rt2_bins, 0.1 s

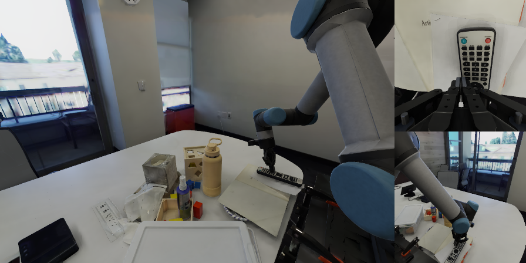R 368 -295 97, -38 22 -90, -7 -98 -21, 1. Camera 229 449 563, 59 -72 -36, -78 -63 -2

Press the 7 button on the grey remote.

0 128 128 127 128 128 128 254
